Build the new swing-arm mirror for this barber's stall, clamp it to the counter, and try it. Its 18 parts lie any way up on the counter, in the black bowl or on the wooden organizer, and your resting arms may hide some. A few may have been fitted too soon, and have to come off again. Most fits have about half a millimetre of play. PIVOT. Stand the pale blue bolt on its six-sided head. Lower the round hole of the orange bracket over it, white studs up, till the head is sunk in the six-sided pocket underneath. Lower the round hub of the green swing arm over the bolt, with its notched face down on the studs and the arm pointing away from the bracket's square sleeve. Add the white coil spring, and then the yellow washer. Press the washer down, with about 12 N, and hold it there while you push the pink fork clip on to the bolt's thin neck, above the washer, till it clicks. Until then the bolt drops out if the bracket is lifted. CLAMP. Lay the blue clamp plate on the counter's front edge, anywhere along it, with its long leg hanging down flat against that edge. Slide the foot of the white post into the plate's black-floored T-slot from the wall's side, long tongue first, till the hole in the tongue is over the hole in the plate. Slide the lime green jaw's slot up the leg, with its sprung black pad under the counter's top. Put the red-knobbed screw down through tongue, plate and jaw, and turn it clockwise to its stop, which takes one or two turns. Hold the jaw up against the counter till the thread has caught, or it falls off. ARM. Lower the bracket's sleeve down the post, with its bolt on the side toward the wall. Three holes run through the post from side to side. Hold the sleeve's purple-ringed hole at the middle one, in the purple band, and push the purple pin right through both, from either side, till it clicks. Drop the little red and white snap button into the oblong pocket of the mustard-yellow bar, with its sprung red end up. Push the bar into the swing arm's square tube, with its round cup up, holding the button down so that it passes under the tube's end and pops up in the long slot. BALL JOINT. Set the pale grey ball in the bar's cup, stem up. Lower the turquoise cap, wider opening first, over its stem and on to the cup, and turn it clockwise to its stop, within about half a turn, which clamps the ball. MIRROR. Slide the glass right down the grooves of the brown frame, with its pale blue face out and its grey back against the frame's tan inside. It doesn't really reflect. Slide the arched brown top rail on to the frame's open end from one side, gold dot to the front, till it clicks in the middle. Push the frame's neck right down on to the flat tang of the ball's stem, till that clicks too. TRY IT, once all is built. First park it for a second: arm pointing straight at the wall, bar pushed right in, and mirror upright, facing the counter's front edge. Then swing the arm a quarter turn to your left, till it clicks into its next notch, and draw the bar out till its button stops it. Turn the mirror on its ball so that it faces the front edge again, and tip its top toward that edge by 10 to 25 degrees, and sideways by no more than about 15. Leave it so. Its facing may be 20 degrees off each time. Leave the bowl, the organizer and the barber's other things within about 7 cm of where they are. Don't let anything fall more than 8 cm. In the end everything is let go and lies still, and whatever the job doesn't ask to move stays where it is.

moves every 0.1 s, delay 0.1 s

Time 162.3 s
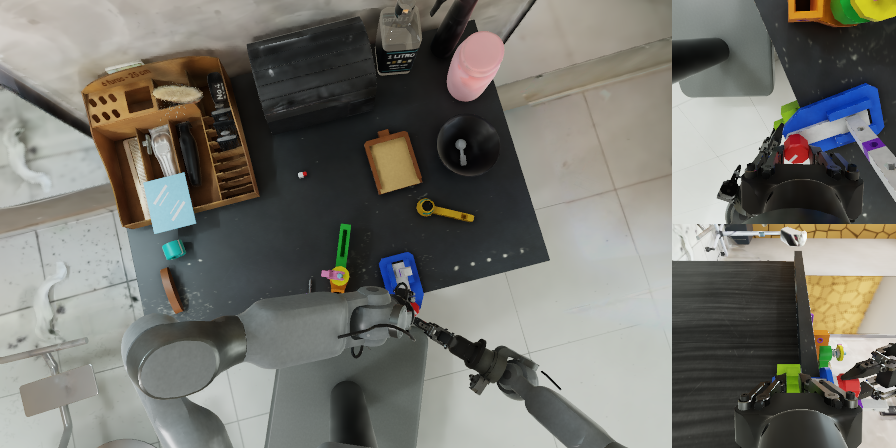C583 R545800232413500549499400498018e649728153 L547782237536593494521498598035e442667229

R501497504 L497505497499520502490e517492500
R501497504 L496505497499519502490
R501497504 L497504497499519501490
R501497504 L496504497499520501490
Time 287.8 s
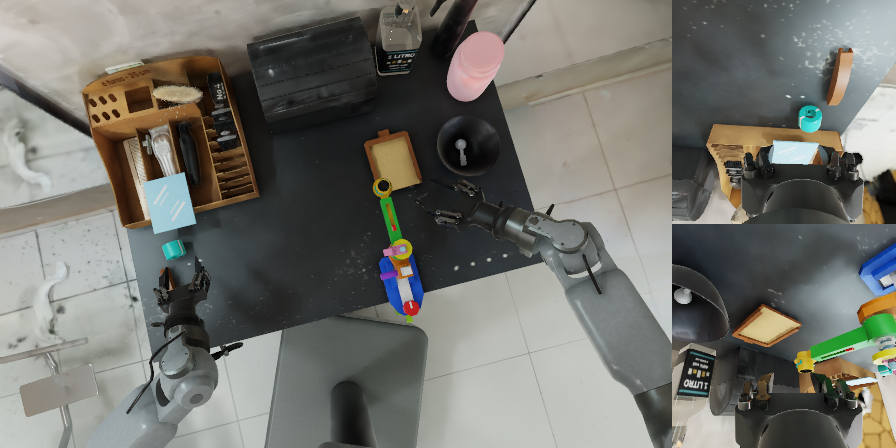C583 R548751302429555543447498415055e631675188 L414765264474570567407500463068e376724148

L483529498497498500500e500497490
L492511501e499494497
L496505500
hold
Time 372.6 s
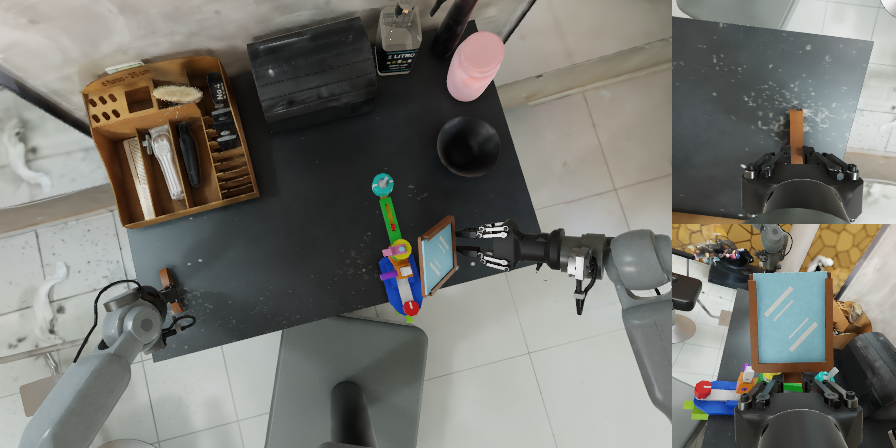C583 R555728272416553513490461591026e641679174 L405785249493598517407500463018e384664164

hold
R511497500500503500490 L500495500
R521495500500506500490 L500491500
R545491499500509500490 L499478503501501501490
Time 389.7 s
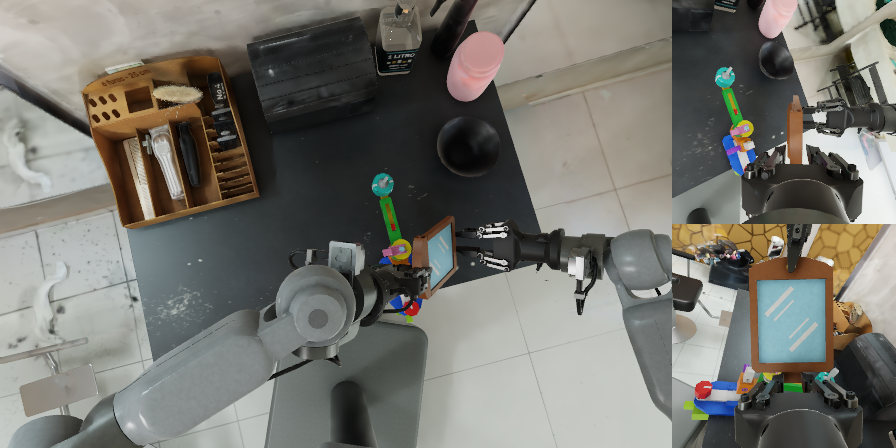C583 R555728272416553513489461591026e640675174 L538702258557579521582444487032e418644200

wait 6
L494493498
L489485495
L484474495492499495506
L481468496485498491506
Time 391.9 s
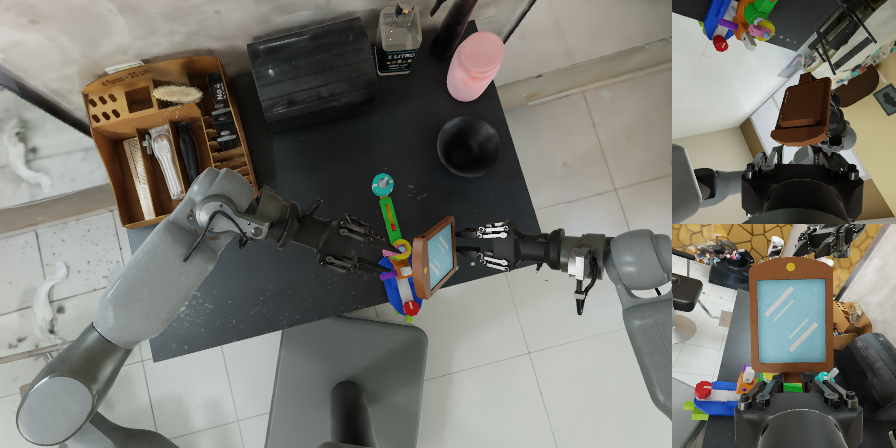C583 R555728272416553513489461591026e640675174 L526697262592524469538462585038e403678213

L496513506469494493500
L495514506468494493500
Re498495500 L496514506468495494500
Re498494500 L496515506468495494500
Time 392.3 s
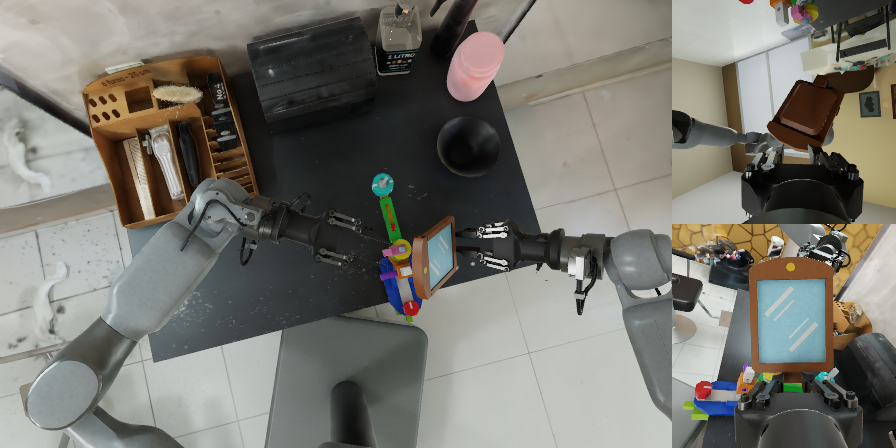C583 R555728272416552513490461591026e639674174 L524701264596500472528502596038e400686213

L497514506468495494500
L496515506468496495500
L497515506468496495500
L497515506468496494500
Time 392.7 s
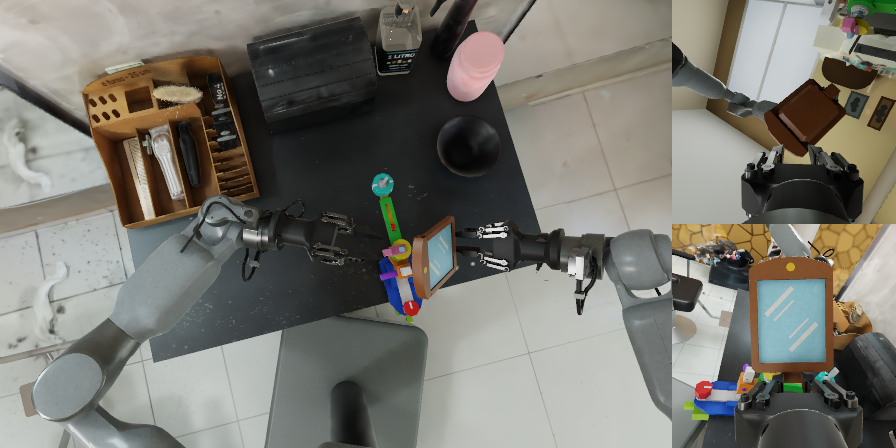C583 R555728272416553513489461591026e639674174 L522706268597481483524543587038e397693212

R495499507499503504490 L497516505468497494500
R489499513497507508490 L497517505468497494500
R479502523494512514490 L497516505468498494500
R471503530493515520490 L497516504468498494500e496504495
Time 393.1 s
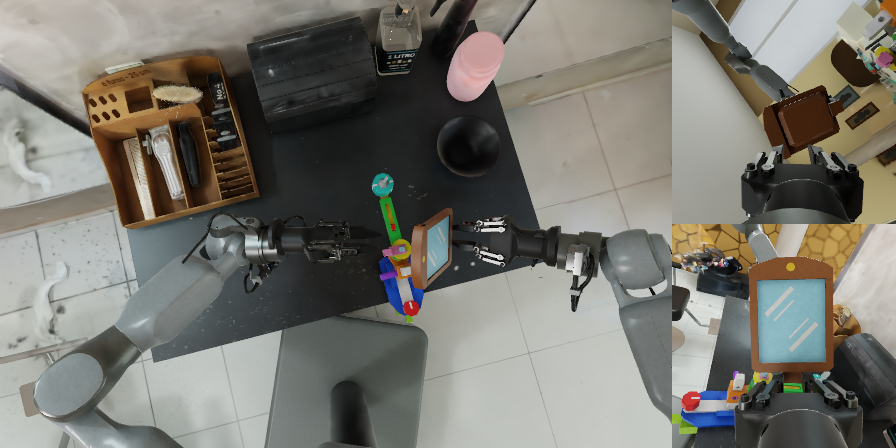C583 R551726279412543521504463593026e639676176 L520711271595468500526576559038e395698209

R469507532492517522490 L497516505468498493500e496502496
R469510531492517522490 L498517504468498493500
R467511530492516522490 L498517505468498492500
R466513530492515522490 L498517504469499491500
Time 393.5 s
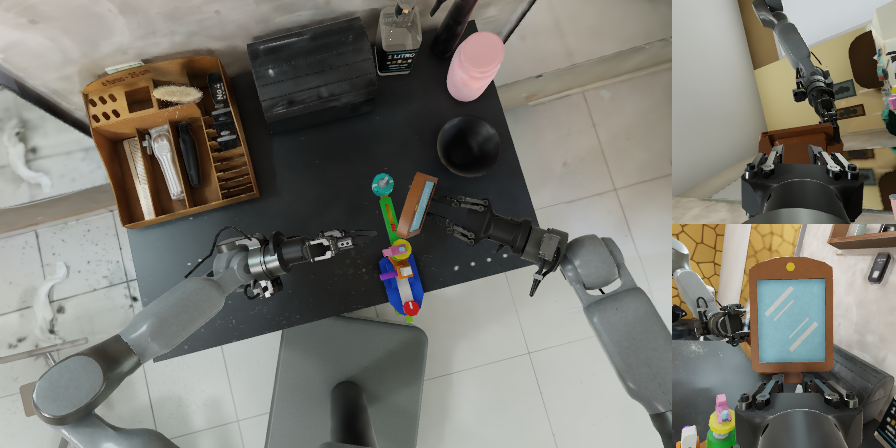C583 R539727294411516542538479590026e638684182 L519717275590462520534592520038e393700207

R466521528492515521490 L498518504469499491500
R466527528492515521490e487538529 L497518504468498491500
R474529515494508513490e490534521 L498518504469498491500
R484526504497503507490 L499518503470498490500
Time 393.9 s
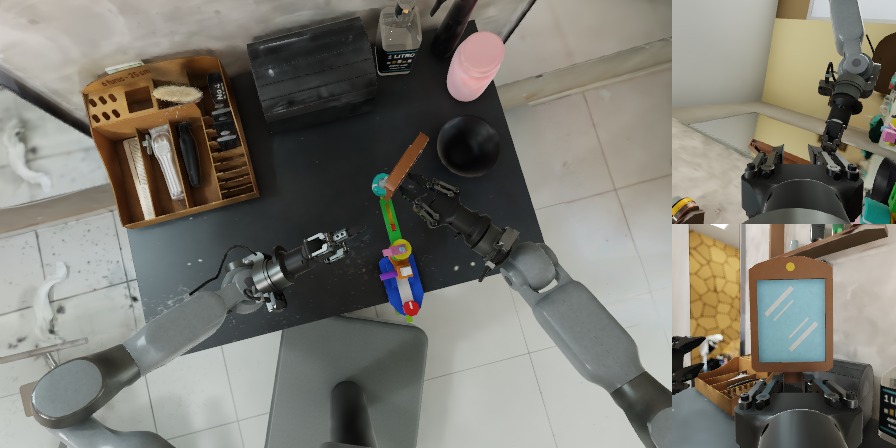C583 R528735305419498558558500581026e635694190 L517724279584463541547586480038e391702205

R496512502 L498518503470497489500
R499505500 L498519503470497489500
L499519503470496488500e501496501
L499518503470495488500e502495502
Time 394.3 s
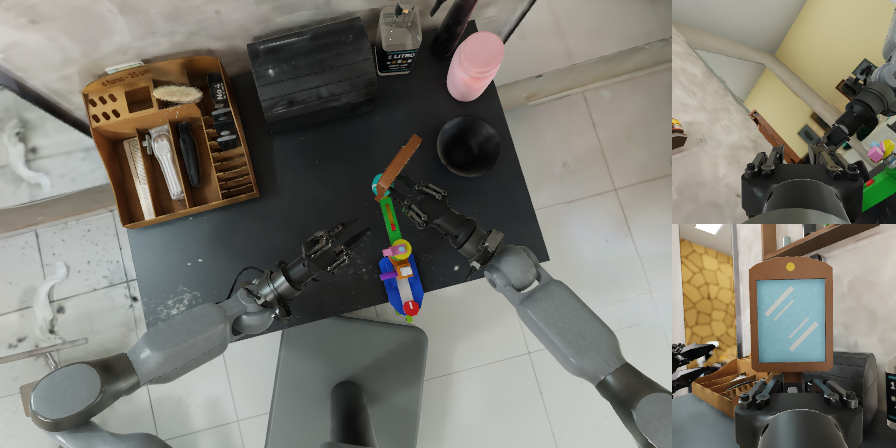C583 R527738306420496560560502580026e634699192 L515732282574473561563560450038e390702204

Re503507498 L501518502471495488500
Re503508497 L500517502472495487500
L501519502472494487500
L501521502472493487500
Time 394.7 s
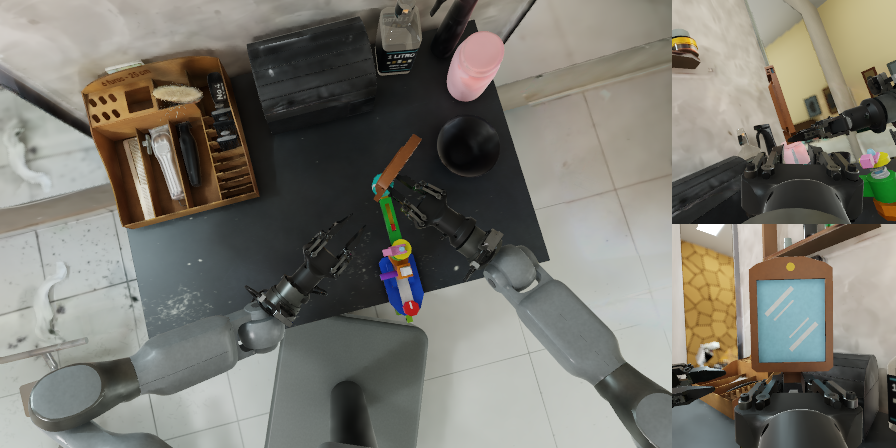C583 R527737306420496559559502580026e634700192 L513740285564489576576522439038e391702204

L503518500479495490500
L503515500486496493500
L502509500493498497500
L502503499
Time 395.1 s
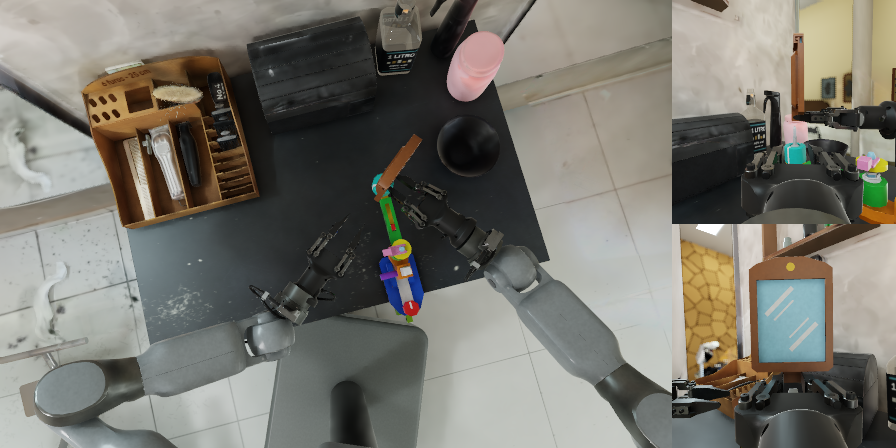C583 R527738306420496559559502580026e635700192 L513747286558501582582500442038e392702206

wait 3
R500502501
R500504501499500499490
R500505501498500499490
R499503500
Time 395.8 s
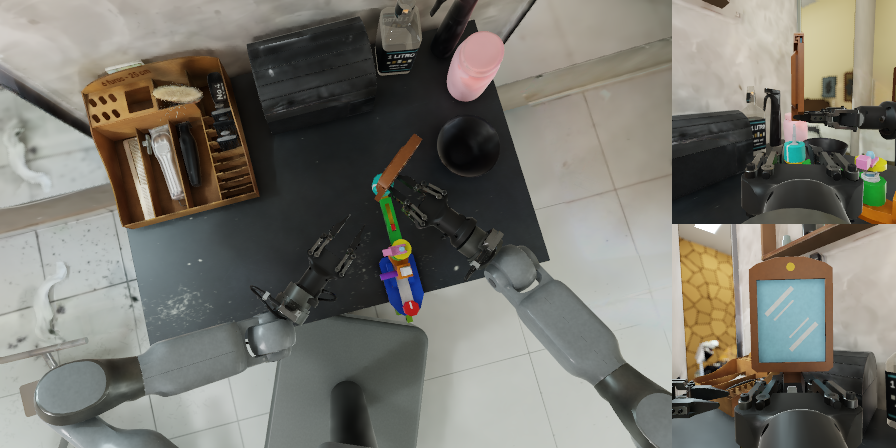C583 R527739306420498560560502580026e635700192 L513747286558501582582500442038e392702206

R499503500
R499504500
R499505500e501509500
R499506500e501509499
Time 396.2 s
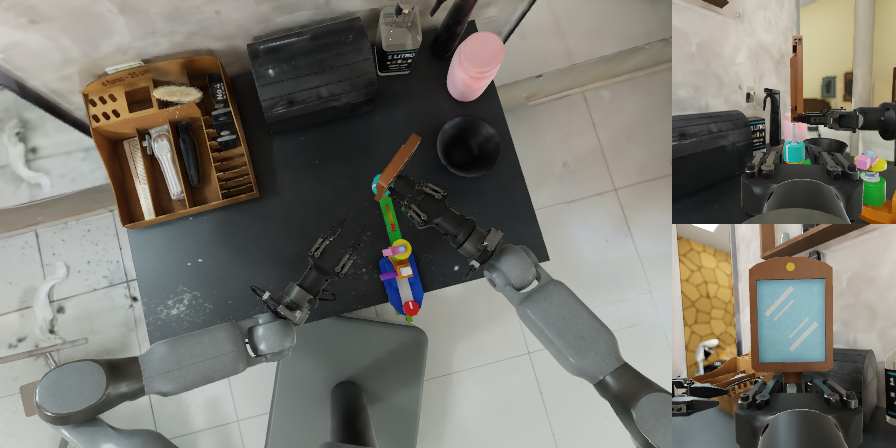C583 R527740306420498559559502580026e635701192 L513747285558501581581500442038e392702206

R500504500
R501504500
R500503500
R500505500
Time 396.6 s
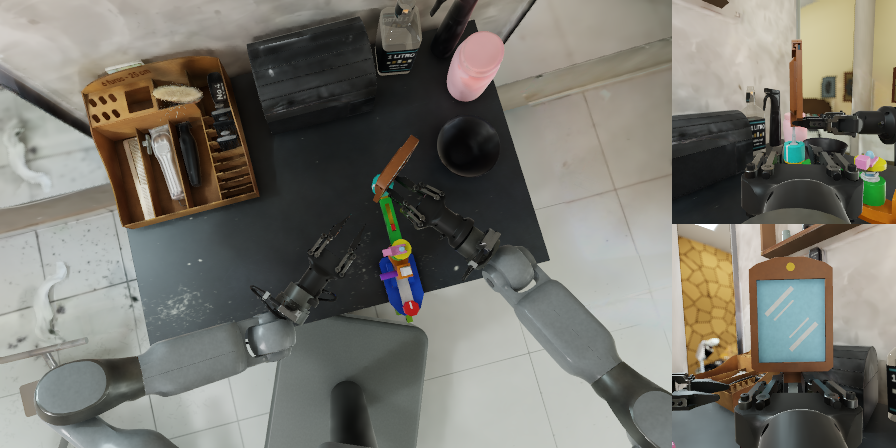C583 R527742306420498560559503580026e635703192 L513747285558501581581500442038e392702206

R500506500
R500506500
R499505500
R499506500e500509499
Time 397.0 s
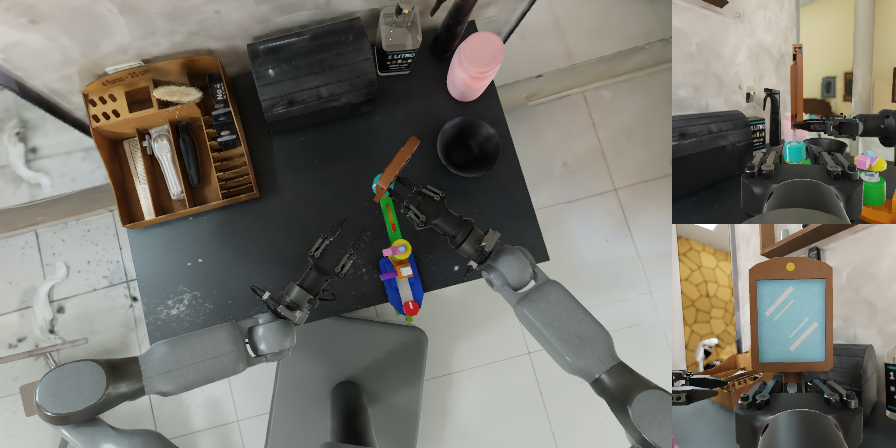C583 R528743307420498560560503580026e635704192 L513747285558501581581500442038e392702206

R498506499e501510499
R500505499
R501505500
R501506500
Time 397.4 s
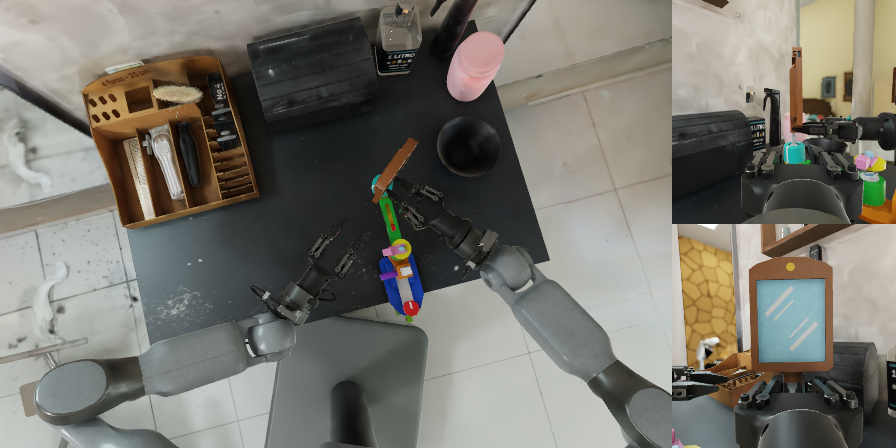C583 R527745306420497560560502580026e635707192 L513747285558501581581500442038e392702206

R500507499
R499508499
R499508499
R498509498
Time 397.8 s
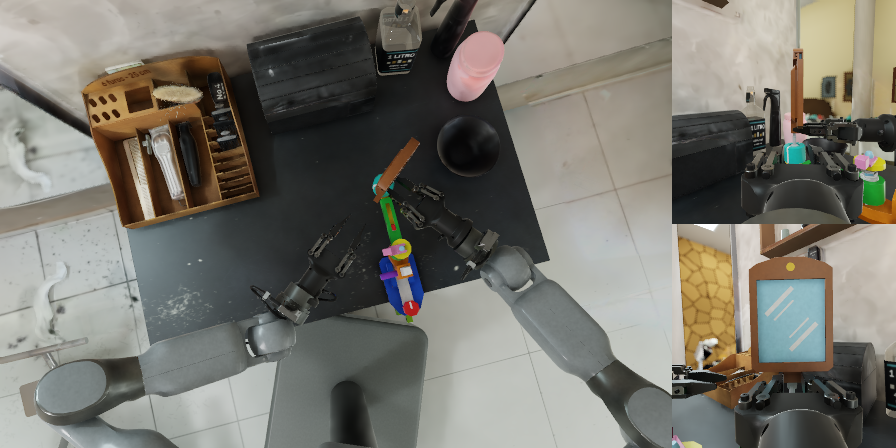C583 R527745307420497560560502580026e635708192 L513747285558501581581500442038e392702206

R499511497498499499490e501508499
R499512497e501508498
R500511498
R500511498
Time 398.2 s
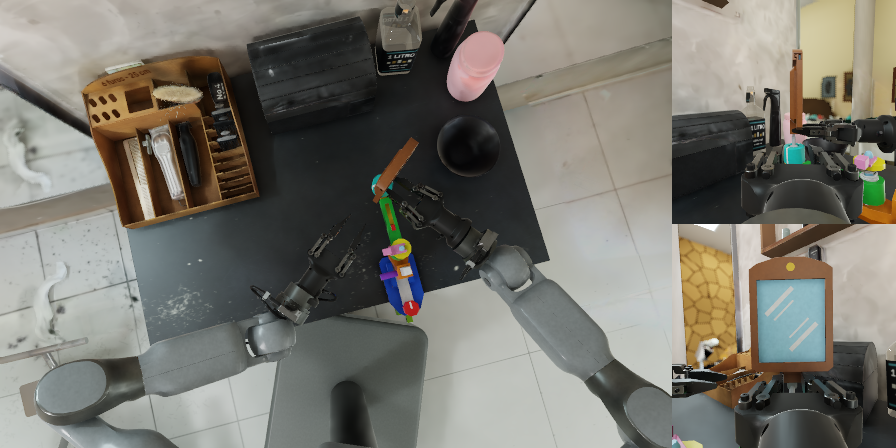C583 R527746307420497560560503580026e635709191 L513747285558501581581500442038e392702206

R499508498
R499507498
R499507498
R499506498
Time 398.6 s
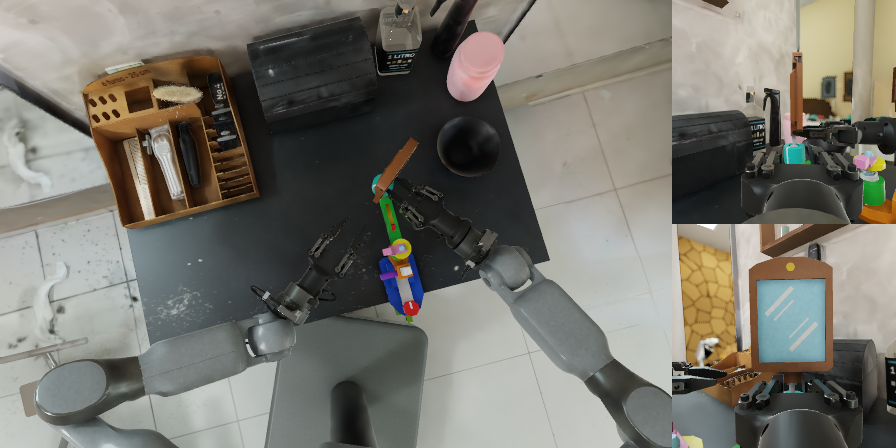C583 R527747306420498560559503580026e635709191 L513747285558501581581500442038e392702206

R499504498
R499503499
R500500500
hold
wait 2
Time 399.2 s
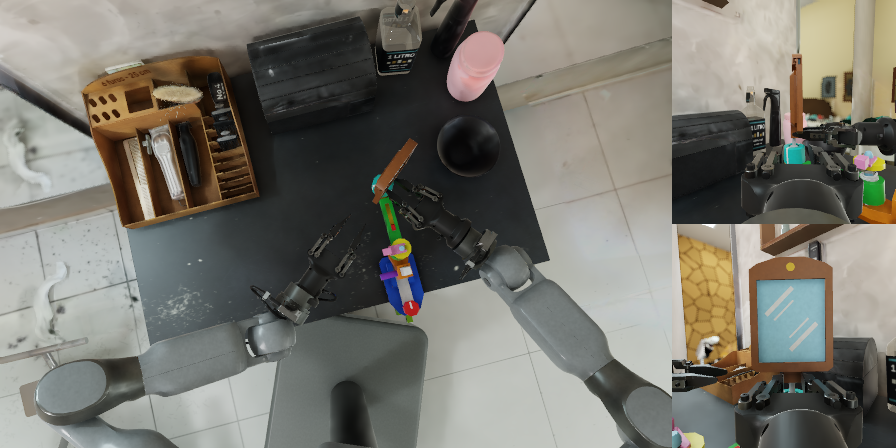C583 R527748306420498559559503580026e635709191 L513747285558501581581500442038e392702206

hold
R500495501501502499490
R500490503502504498490
R500490502502503499490
R500492501
R501493501
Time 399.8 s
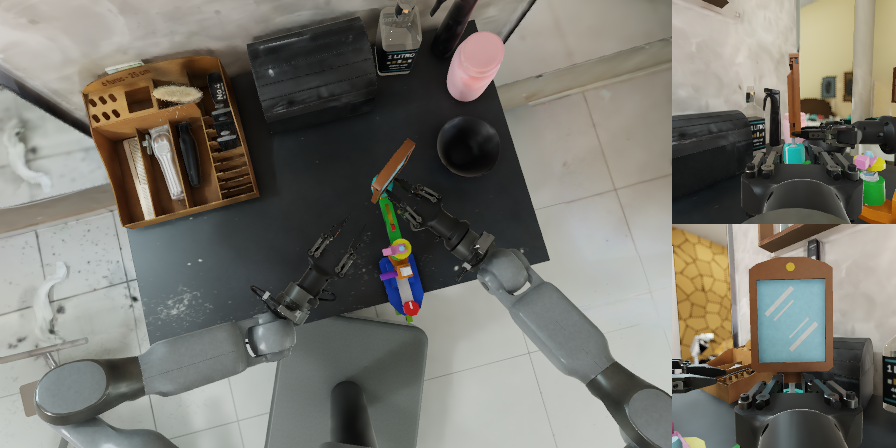C583 R527747307421500562562501579026e635708191 L513747285558501581581500442038e392702206

R501493501
R500493502
R500493502
R500493502
R500494501
R500495501
R500496501
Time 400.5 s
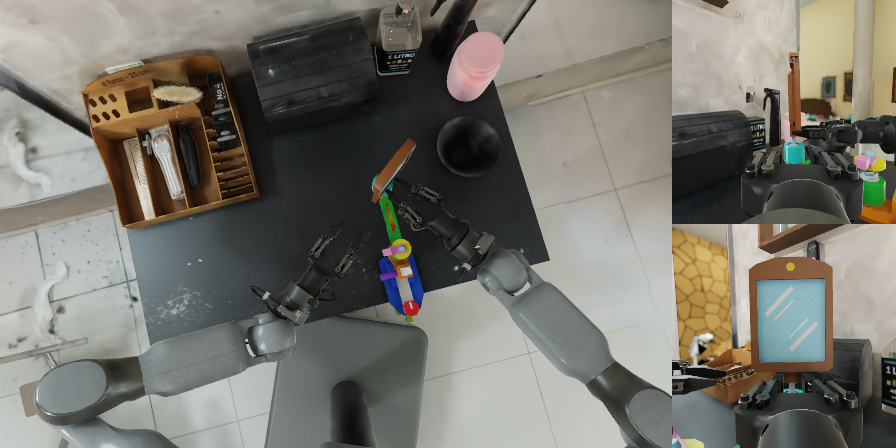C583 R527747307422499562562501578026e635708191 L513747285558501581581500442038e392702206

R500497501
R500498501
hold
hold
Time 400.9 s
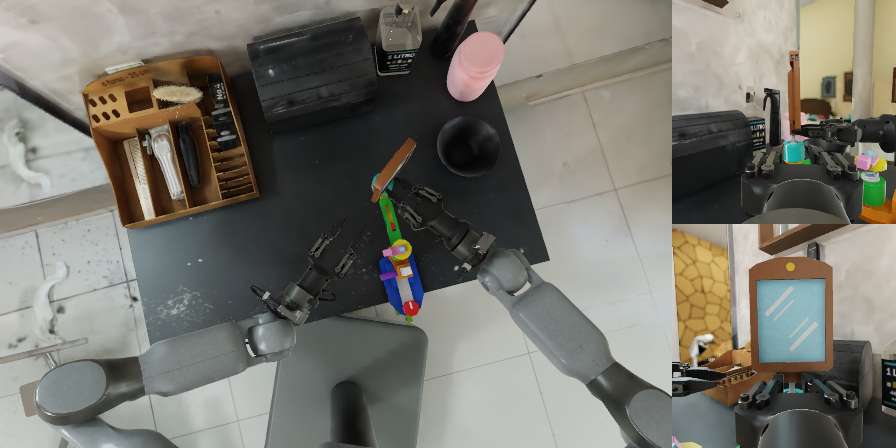C583 R527746307422499562562501578026e635708191 L513747285558501581581500442038e392702206

R500499500500500500520
R500499500500500500520
R500500500500500500516
R500501500500500500505
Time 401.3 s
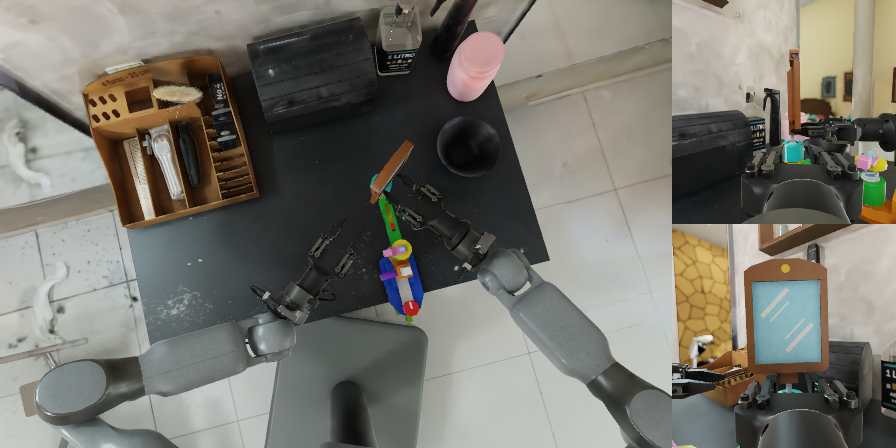C583 R527745307422499562562500578044e635708191 L513747285558501581581500442038e392702206

hold
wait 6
R500503500
R500505500
R500506499
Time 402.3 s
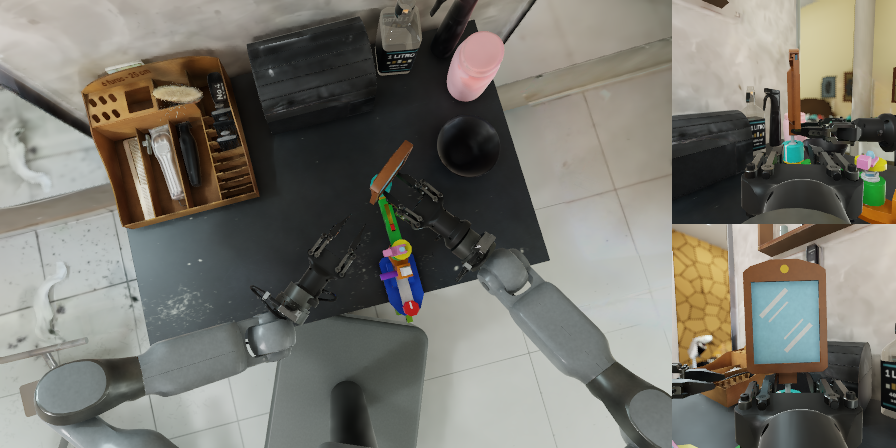C583 R527746307422498562562500578044e635708191 L513747285558501581581500442038e392702206

R500506499
R501505498
R502504497
R513504489
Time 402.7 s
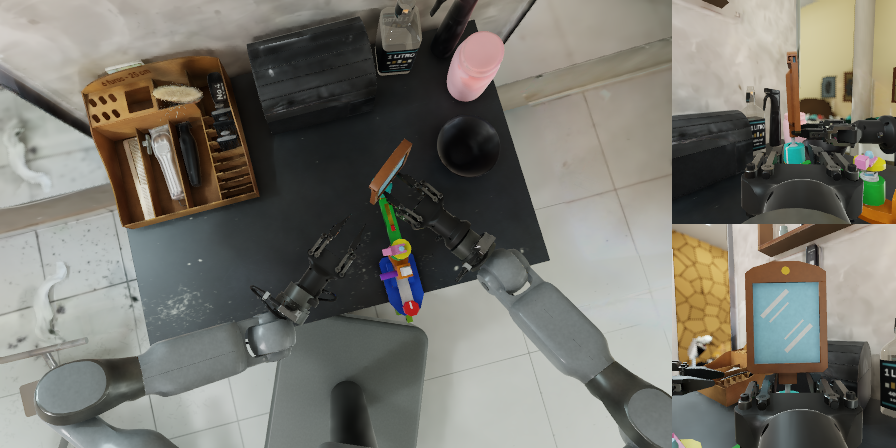C583 R527746307422498562562500578045e637708189 L513747285558501581581500442038e392702206

R523504481
R532496468494504496500
R533487458489508492500e535482438
R524478451485511489500e532479432
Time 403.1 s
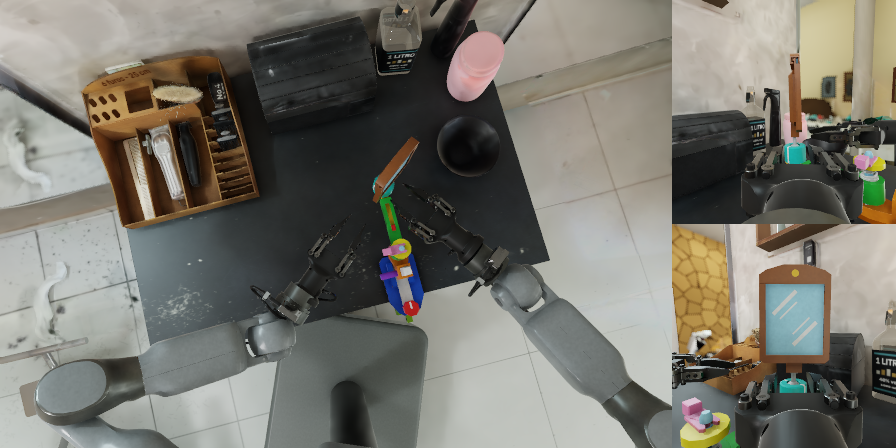C583 R537746295425509566566503575045e643704177 L513747285558501581581500442038e392702206

R517478450482515488500
R506479450481514488500 L503500505
R501483453482513487500 L506501509501500499500
R499488458483512487500 L507501513
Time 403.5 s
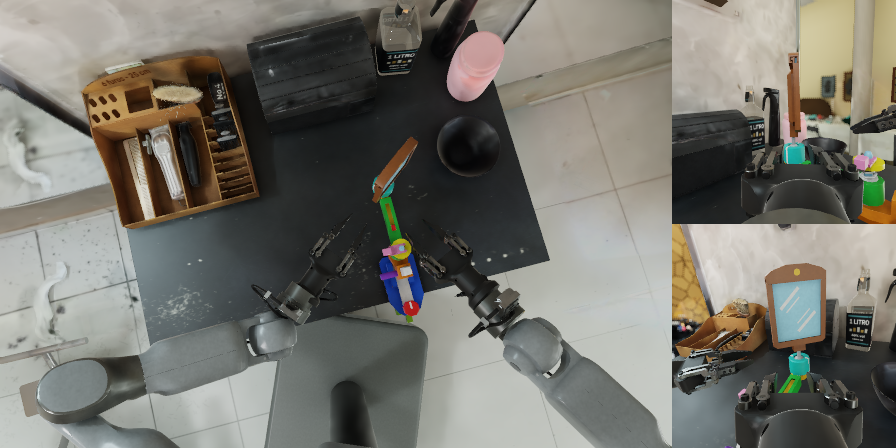C583 R543743277446542573583510556045e650696162 L515747287559500581581500441038e393702208

R496491459483512487500 L506503514500500499500
R494497464483511487492 L505501515
R490500466483510487492 L505501515501500499500
R491513471483510486494 L506501514501500498500
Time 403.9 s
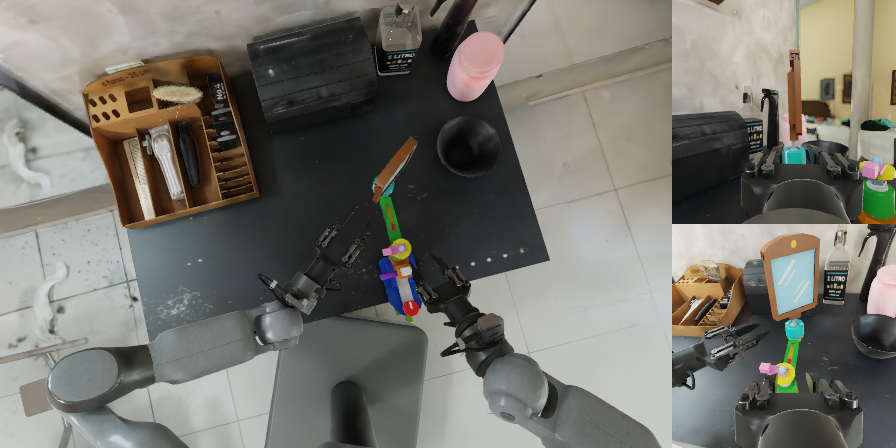C583 R544744262470570565593508535039e645686168 L518747292559499581581499441038e397703212

R489521474483510486500 L506502514
R491524487489506490500e469469535 L503502509e502508502
R493521499495501494500e480485522 L500501504e498508498
R499515501498500497500 L498502501
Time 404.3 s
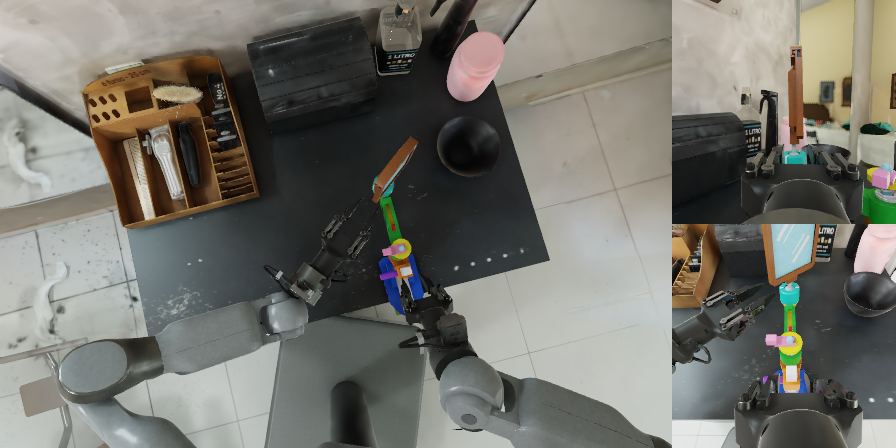C583 R541751256486582555597501525037e635674181 L520748295559498581581498441038e399704214

R500507500 L498500502
R501504499 L498500502
R502503499 L498500502
R502503499
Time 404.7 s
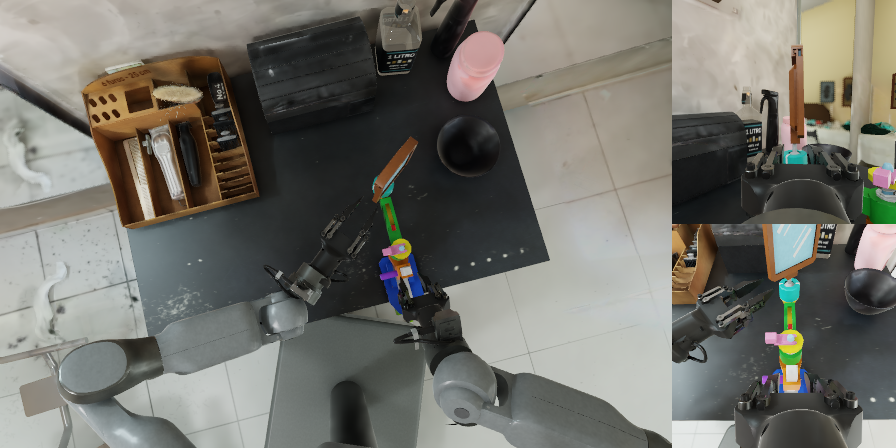C583 R540752256486582555597500524037e634674183 L520748295559498581581498441038e398705214

R501502499
hold
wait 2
L506501507498502501500
L512502514496503502500
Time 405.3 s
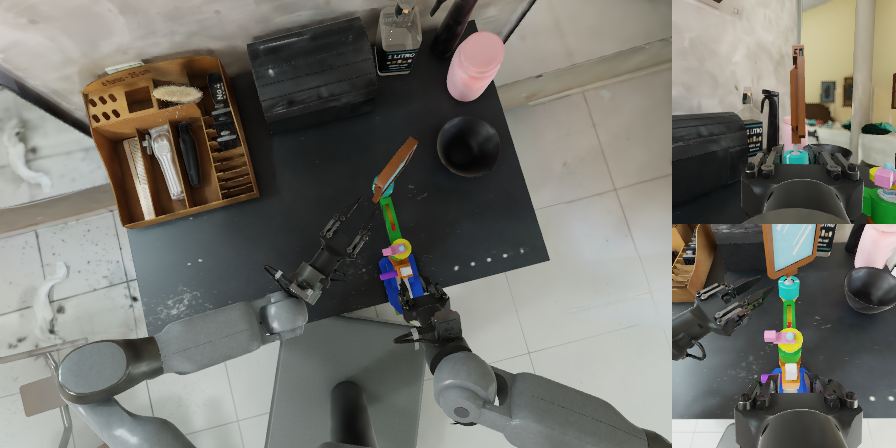C583 R541753256486583555597500525037e634674183 L520749296560500580580498440038e400705215

L520498526497502501500
L526498533499502500500
L520498527
L509500517
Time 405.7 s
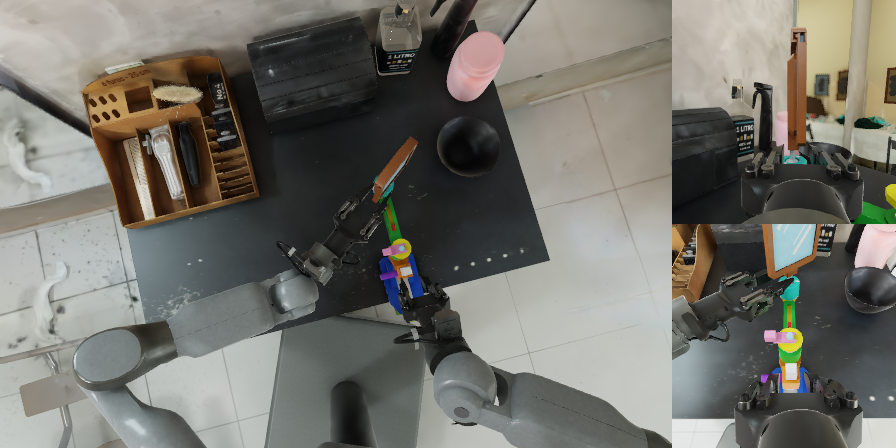C583 R541753256486583555597500525037e634674183 L529748306562503578578497438038e405704220

L504501507
L503501502
L501501500499500500469
L501501499499500500469
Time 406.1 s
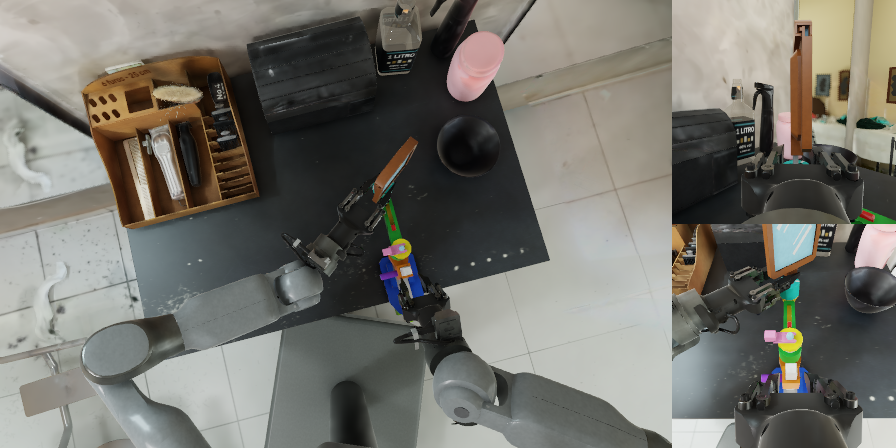C583 R541753256486583555597500525037e634674183 L530749308562503578579497438028e407704222

L501499499500500500479
L501499499500500500490
L501499499500500500490
L501499499500500500490
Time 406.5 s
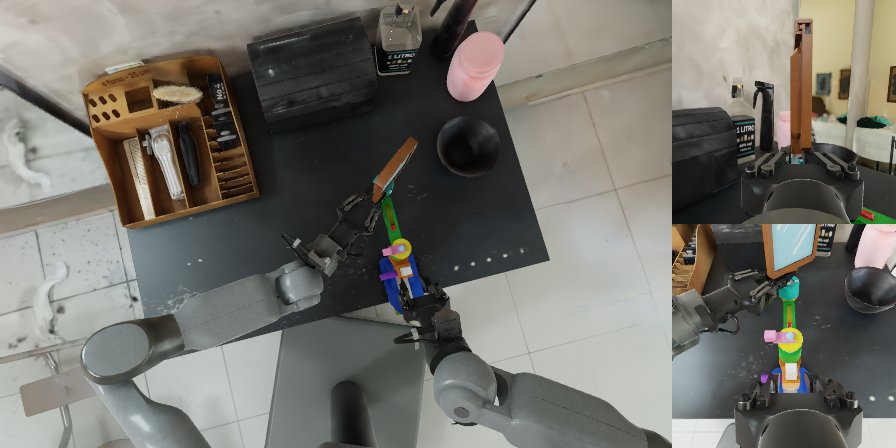C583 R541753256486583555597500525037e634674183 L530749308562503579579497438017e407704222

hold
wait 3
L501500499501506500490
L501500498501513500490
L498502498501515500490
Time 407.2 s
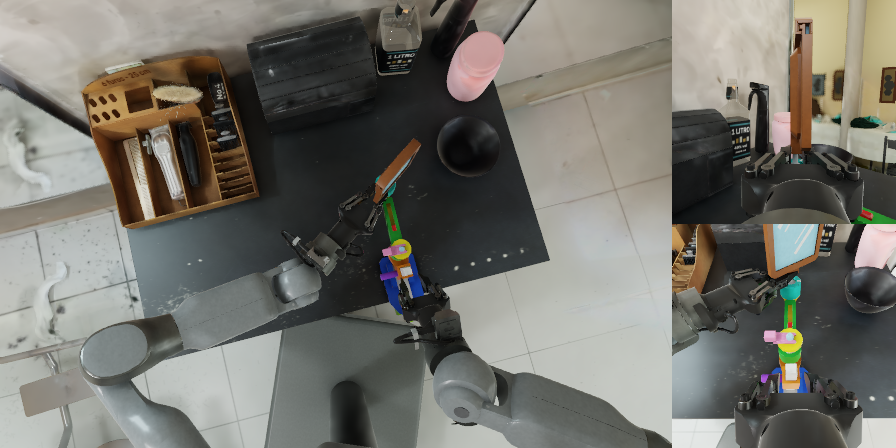C583 R541753256486583555597500525037e634674183 L531748307569502572572497431017e406704221

L498503498501514500490
L499503498501514500490
L499503498501514500490
L499503498501515500490
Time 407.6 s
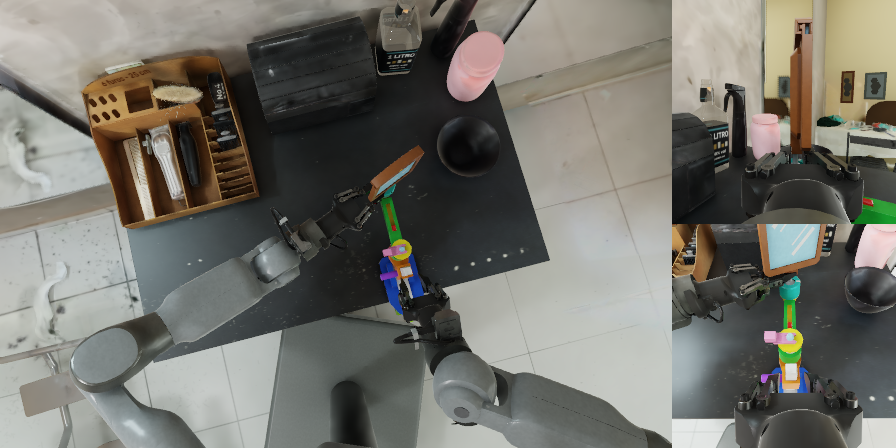C583 R541753256486583555597500525037e634674183 L531748306583501556556498417017e404704219

L499503498500515500490
L500504498500515500490
L501504497501515500490
L500504497501515500490
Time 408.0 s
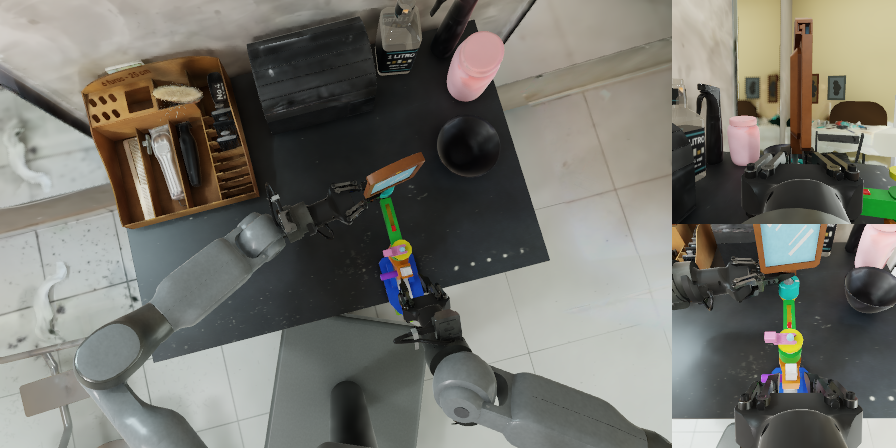C583 R541753256486583555597500525037e634674183 L531748305593500537537499407017e406705221

L500504496501515500490
L500505500499509500490
L500505504496503500490
L500504502497500500490
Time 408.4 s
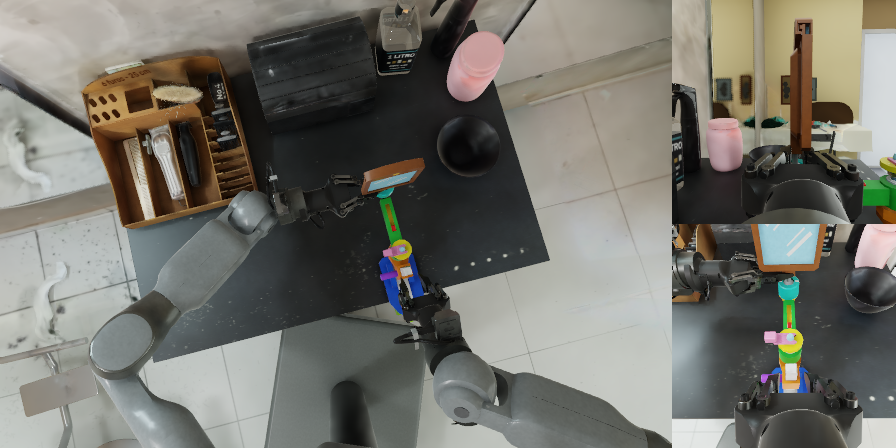C583 R541753256486583555597500525037e634674183 L531748305597500524524497403017e410707223

L499503500
L499503499
L499503499
L499503499
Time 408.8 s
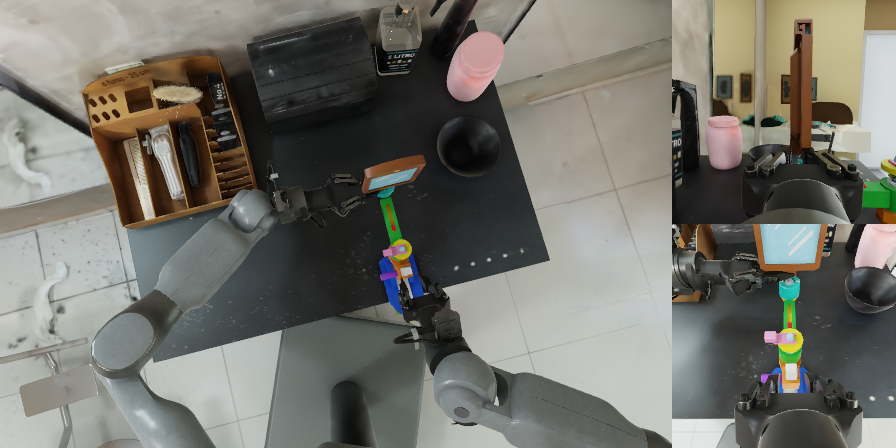C583 R541753256486583555597500525037e634674183 L531748306597500525525497403017e410707224

L499503499
L499503500
L499502500
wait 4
L500500500
L500500500500500500522
L500500500500500500522
L500499501500500500518
L500497502500500499505
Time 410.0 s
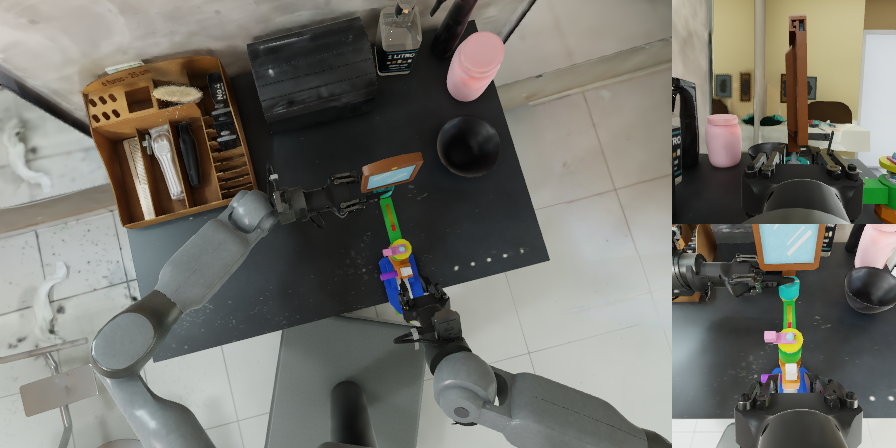C583 R541753256486583555597500525037e634674183 L531749305597500524524497403037e410708224

L500497502
L500498502
L501498501
hold
hold
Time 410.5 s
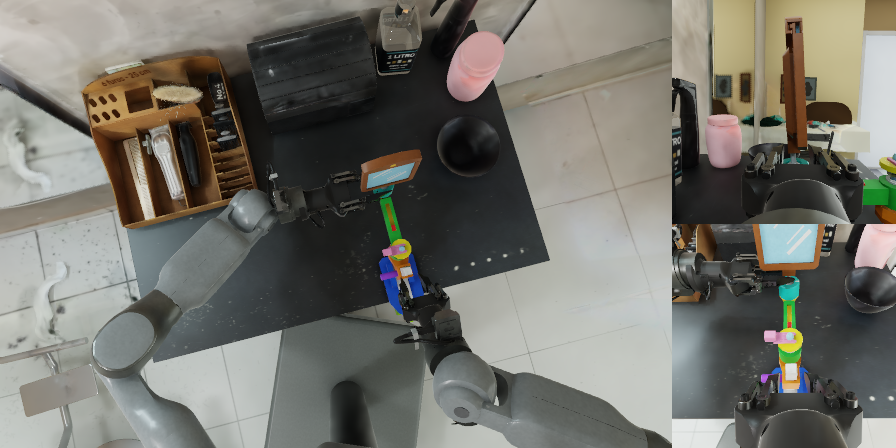C583 R541753256486583555597500525037e634674183 L531749305597500524524496403038e410708224

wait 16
R498508504 L499500500499499500500
R497516508499500501500 L499499501498499499500
R497518508 L499499501497500499500
R498515509 L499500502497500499500
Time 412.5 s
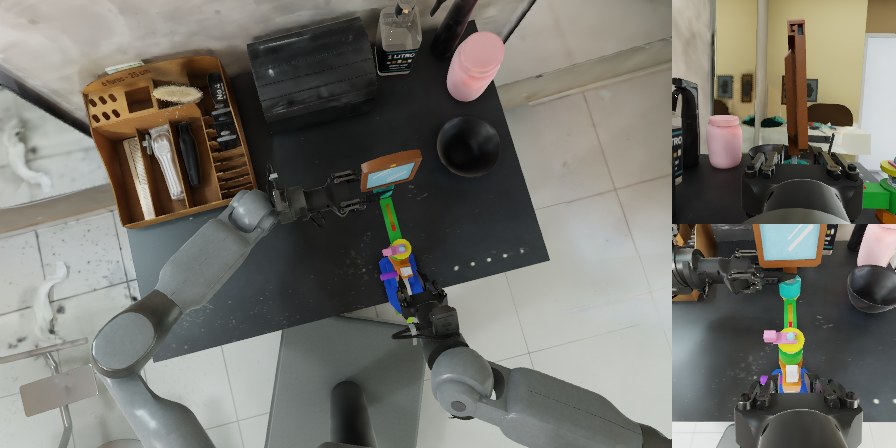C583 R540757258486583554597500525037e633675185 L531748306597499525525494403038e410708224

R498508505 L499501502
R499504501
R499500501500500500470 L500500500499500500469
R499500501500500500470 L500500500500500500469
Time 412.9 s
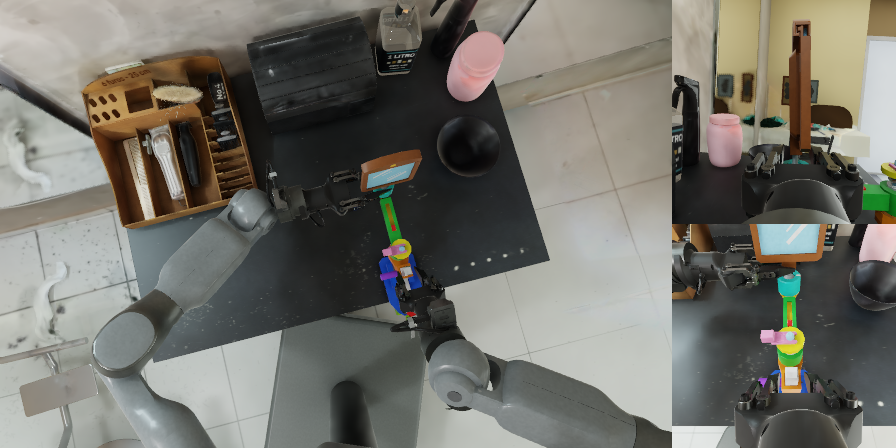C583 R540759259486583554597500525028e633676186 L530748306597499525525492403028e410708224

R499500500500500500480 L500500500500500500478
R499500500500500500491 L500500500500500500490
R499500501500500500490 L500500500500500500490
R500500500500500500490 L500500500500500500490
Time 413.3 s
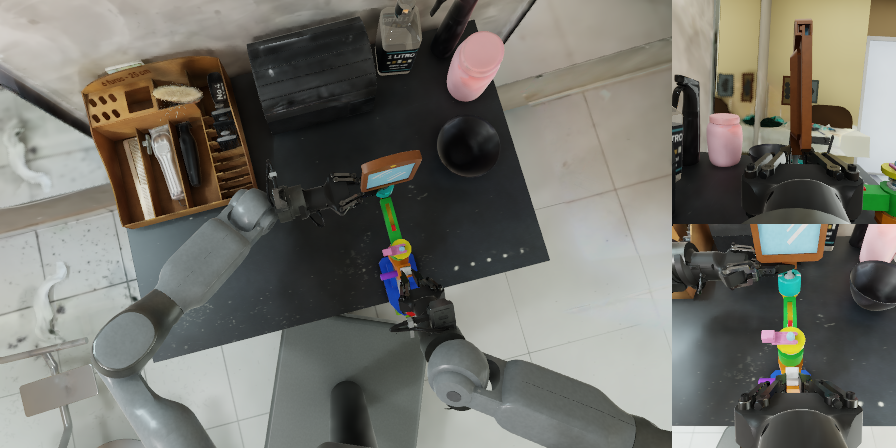C583 R540759259486583554597500525018e632676187 L530748306597499525525492403017e410708224

R500500500
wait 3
R500503500 L500499500504500502490
R501505499499500500490 L499497500508501503490
R501507498 L498496500505501502490
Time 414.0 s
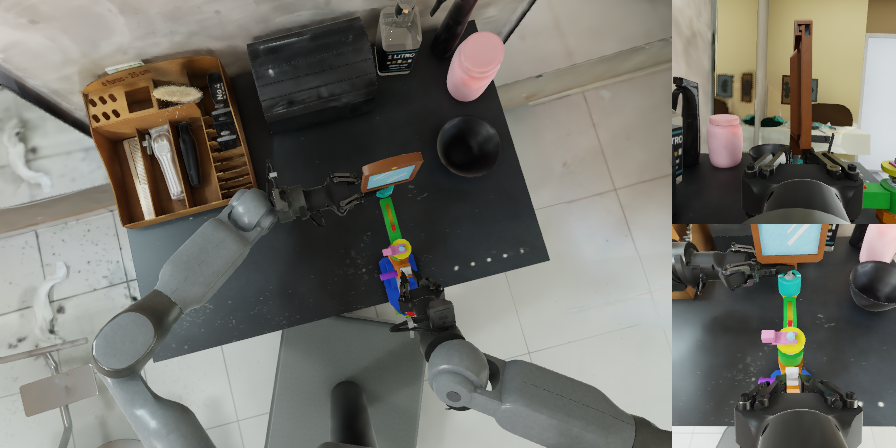C583 R540759260486583554597500525018e632676187 L531748306597500524524498403017e410708224

R501508497 L496496501
R501508497 L493496500
R501508497 L490497499
R501507497 L487498497
